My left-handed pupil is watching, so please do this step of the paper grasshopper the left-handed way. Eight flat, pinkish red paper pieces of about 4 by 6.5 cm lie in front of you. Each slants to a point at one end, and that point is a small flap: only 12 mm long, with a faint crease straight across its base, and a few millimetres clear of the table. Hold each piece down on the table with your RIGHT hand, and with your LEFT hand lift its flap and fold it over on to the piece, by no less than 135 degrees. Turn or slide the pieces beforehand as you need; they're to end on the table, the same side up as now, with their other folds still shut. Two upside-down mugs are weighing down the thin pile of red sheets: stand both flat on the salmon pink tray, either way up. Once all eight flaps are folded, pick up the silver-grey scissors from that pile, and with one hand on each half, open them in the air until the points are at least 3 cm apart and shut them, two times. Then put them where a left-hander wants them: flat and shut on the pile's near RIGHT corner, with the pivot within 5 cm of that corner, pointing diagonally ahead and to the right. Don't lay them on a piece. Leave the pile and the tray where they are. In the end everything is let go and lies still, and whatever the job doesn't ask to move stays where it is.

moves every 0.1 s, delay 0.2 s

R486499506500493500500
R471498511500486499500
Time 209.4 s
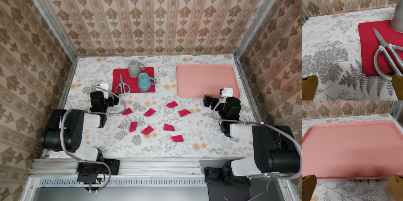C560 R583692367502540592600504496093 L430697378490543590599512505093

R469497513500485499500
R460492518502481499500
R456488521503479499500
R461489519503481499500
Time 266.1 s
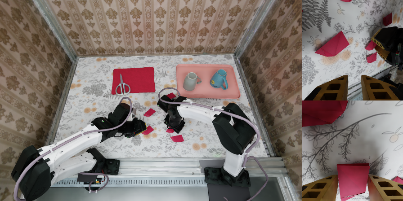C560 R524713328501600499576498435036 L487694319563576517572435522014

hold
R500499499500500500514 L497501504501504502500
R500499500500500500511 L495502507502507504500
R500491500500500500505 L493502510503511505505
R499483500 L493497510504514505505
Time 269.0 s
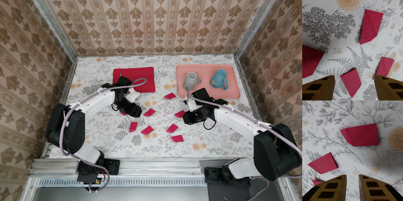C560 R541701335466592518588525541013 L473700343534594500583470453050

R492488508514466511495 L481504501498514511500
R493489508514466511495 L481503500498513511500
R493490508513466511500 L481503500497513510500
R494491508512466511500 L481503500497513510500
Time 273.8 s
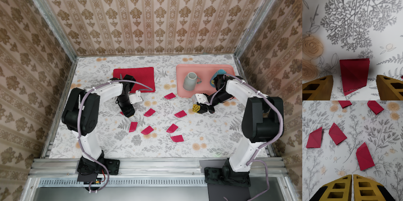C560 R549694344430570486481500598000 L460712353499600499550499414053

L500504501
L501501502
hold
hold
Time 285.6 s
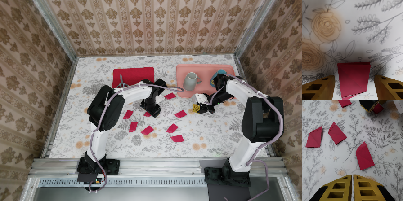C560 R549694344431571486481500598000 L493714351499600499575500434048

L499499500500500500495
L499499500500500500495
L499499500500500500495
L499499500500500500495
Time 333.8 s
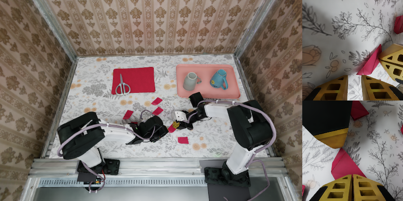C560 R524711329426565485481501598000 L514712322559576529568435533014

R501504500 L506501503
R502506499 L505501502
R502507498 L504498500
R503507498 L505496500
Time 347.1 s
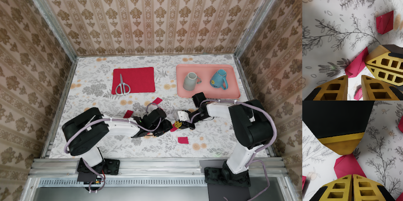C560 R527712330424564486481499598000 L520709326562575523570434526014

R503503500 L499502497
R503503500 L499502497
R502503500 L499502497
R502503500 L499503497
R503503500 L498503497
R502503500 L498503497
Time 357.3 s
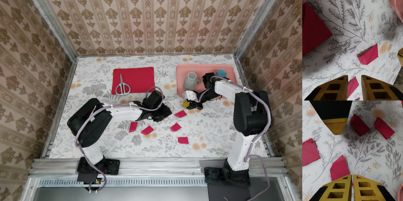C560 R537700354425566491483493598000 L519706344560577521572436528014

R502522488493498499500 L518502511503502496500
R502523488493498499500 L520502511503502496500
R502525488493498499500 L520504511503502496500
R502525488493498499500 L518504510503502497500
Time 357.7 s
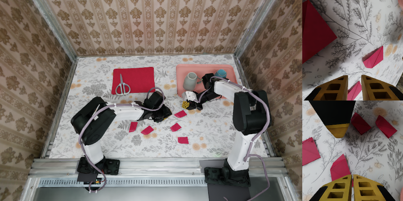C560 R537702354425566491483494598000 L520708344559578520573437528014

R502524488493498499500 L516502509503502497500
R502522488494498499500 L515500508503502497500
R502522488494498499500 L514499509503502497500
R502522488494498499500 L514500508503502497500
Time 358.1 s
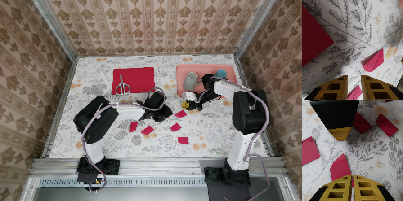C560 R537702354425566490482495598000 L521709345559578520572437528014

R502522488494498499500 L513500508502502497500
R502518489494498500500 L511500506502502497500
R502510493497499500500 L507500503
R501503497 L504499501
R501500498 L502499500
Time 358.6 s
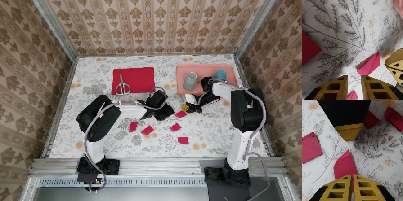C560 R538708351426565486481499598000 L523710347561576521571435527014

hold
hold
hold
hold
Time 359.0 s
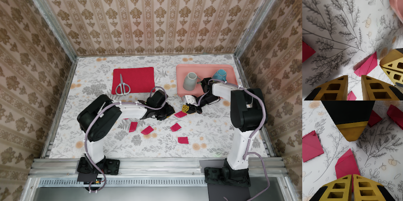C560 R538708351426565485481500598000 L524709348562575521571434525014

hold
R500503499 L502505498
R499507498 L505509495
R499508499 L506510496
R499508501 L505508497
R499507503 L503504499
R499507503 L502501500
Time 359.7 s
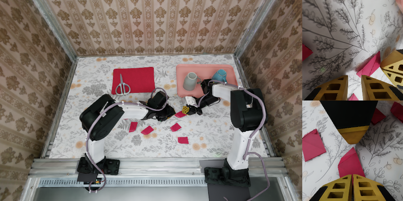C560 R538710349426565485481501598000 L525712347562576520571435525014

R499507502
R499506502
R499505501 L503502500
R499505501 L505502502
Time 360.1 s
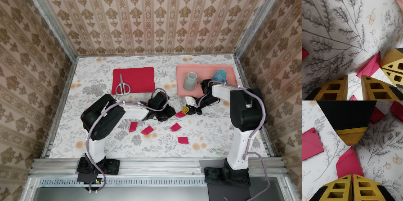C560 R538710350426565485481500598000 L526712347563575520571434524014

R499505501 L506502504
R499505501 L506502505
R500505500 L504501503
R500506499 L503501502500497502500
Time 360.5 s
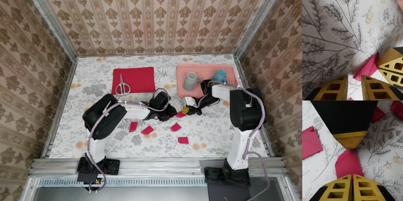C560 R538711350426565486481500598000 L528712347563575520571434524014

R500507498 L502498501500498502500
R500507498 L502496500
R500507498 L503494498
R501506499 L503492498
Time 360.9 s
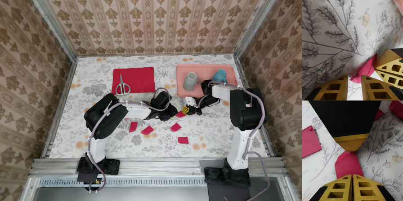C560 R538712350425564486481499598000 L529712348563575521571434524014

R501505499 L505491498
R501504499 L506490498
R501504499 L506491498
R500504499 L505491498
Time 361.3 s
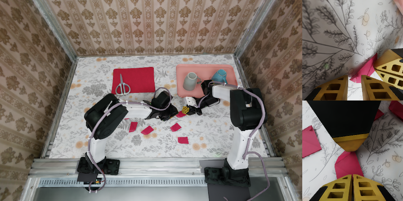C560 R539712350425564487482499598000 L529712348561576521572435525014

R500504499 L505492498
R500504499 L504492499
R500504499 L503493499
R500503499 L502494500
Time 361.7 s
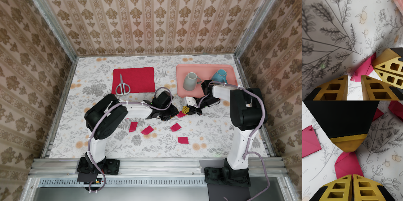C560 R539712350425564487482499598000 L530711348561576521572435525014

R500504499 L499496500
R500503499 L498497501
R500503499 L497497501
R501503499 L497498501
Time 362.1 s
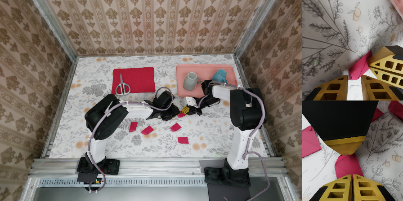C560 R539712350424564487482499598000 L531710347562576521571434525014

R501503499 L497498500
R501503499 L497498500
R500503499 L498498500
R500502499 L498498500
R500502499 L498498500
R501502499 L499498500
R501502500
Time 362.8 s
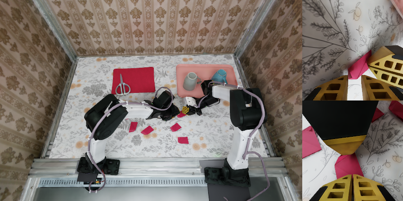C560 R538712350424564486482499598000 L531710347562576521571435525014

R501502500
R501502500
R501502500
R501502500
R501502500
R501502500
R501502500
R501502500
R501504499 L501501502
R502505499 L503500503
R502504499 L505501504
R501503499 L508501504
R501503499 L507501504
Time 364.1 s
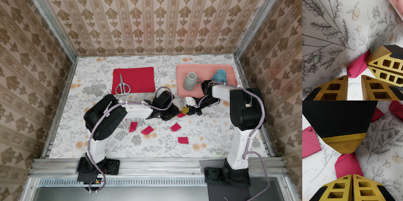C560 R538712350424564486482499598000 L531709347562576521571435525014

R501503499 L506503504
R501503499 L505505503
R501503499 L504506502
R501503500 L503507502
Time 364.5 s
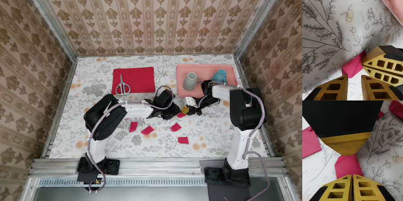C560 R538712350424564486482499598000 L532708348563575521571434525014

R502503499 L503507502
R501503500 L503508501
R501503499 L501509500
R501503500 L499510499
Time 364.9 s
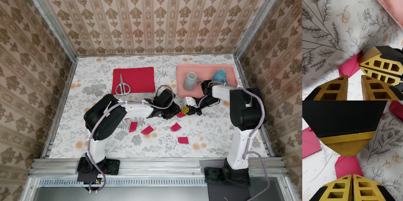C560 R538712350424564486482499598000 L533707349563574522570433524014

R501503499 L499507499
R501503499 L500505499
R502503499 L500504499
R502503500 L500504499
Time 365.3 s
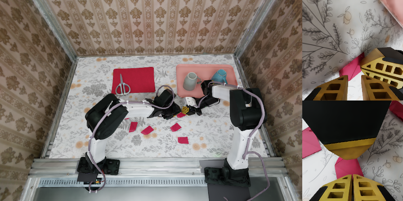C560 R538712350424564486482499598000 L533708349563575521571434525014

R502503499 L499504499
R501503499 L499504498
R502503499 L499504498
R502503499 L499503498
R502503499 L499503498
R501503499 L498503498
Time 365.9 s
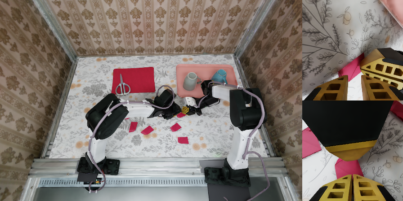C560 R538712350424564486482499598000 L533709349563575521571434525014

R502503499 L498503498
R502503499 L498503498
R501503499 L498503498
R502504499 L500504499
R502505499 L501504500
R502504499 L502506500
R502503499 L502509500
R502503500 L502510500
R502502500 L500511499
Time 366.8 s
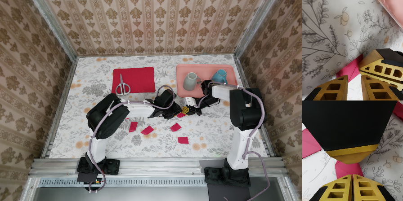C560 R538712350424564486482499598000 L534709350563574522570433524014

R502502500 L499509498498500502500
R502501500 L501506499
R502501501 L501506499
R502500501 L501506499
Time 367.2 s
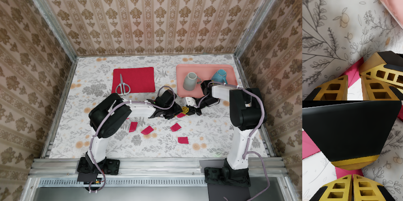C560 R538712350424564486481499598000 L535710350564574522570433524014

R502500501 L500507499
R502499501 L500507499
R502495501 L500506499
R502490501 L500506498
R504484502 L499505498
R506478503 L499505498
R507476503 L499504498
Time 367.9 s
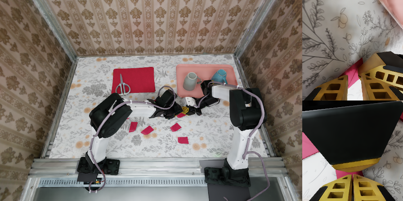C560 R538712350424564486481500598000 L536711350564574522570433524014

R508474503 L497503497498500502500
R506474503 L497502498498499503500
R504475503 L496500497498499503500
R501475503502500504500 L497498498498500503500
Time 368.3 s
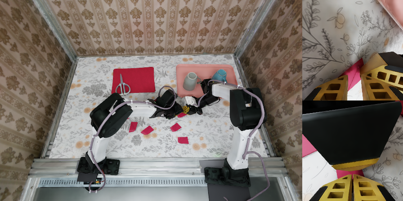C560 R539711350428567484481502598000 L536711351564573522570432524014

R501475504502501504500 L498495498498500503500
R501475504502501504500 L497490499498500502500
R500476504502501505500 L498485499
R500477505503501505500 L494484498
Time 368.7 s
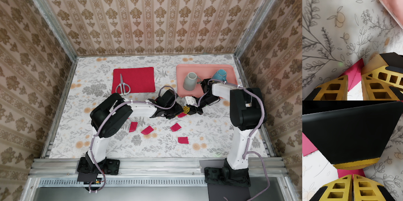C560 R540711350429568483480503598000 L536711350563574522570433524014

R499479504503501504500 L491482497
R498482503503500504500 L489481497
R497486503503500504500 L486480496
R497493502501500503500 L485479496
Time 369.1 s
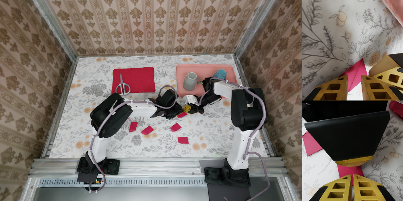C560 R541708350428567484481503598000 L536711350562575521571434525014

L484478496
L486477497
L489477498
R500502500 L492477501
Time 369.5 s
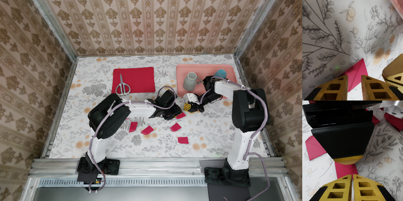C560 R540705351426565485481501598000 L533711348561577520572436526014

R500502500 L494477502502500497500
R500502500 L494477503502500497500
R500502500 L494477503502500497500
R500502500 L494477503502500497500
R500502500 L496477504502500497500
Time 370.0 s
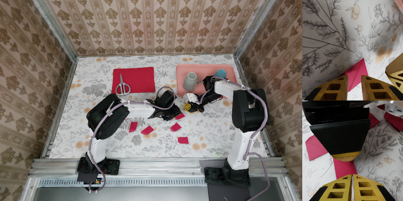C560 R540705351426565485481501598000 L532711347560578519573437526014

R500502500 L500479505503500496500
R500502500 L503484503503501496500
R500502500 L504492501502501498500
L503497500
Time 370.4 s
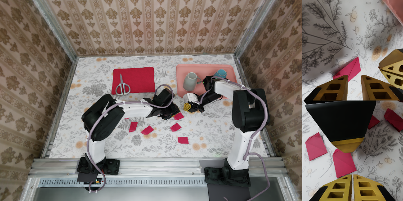C560 R540705351426565485481501598000 L530706348561577521572436527014

R500502500 L503499500
L503499500
L503499500
L503499500
L503499500
L502499500
L502499501
L502499501
L502499501
L502499501
R491497507 L489493506500497499500
R481491513 L476487510500493499500
R482491515 L475487510500493499500
R474495517 L467490512500491499500
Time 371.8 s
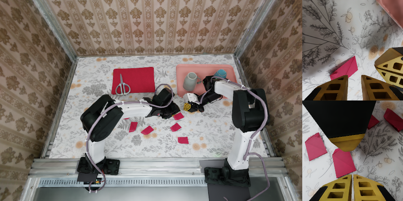C560 R539704352426565485481500598000 L530705348561576522572435526014

R471503517 L461498512499491500500
R470506518497502499500 L457505511498490502500
R467505520 L456503514499490501500
R466503523 L458499514500490500500
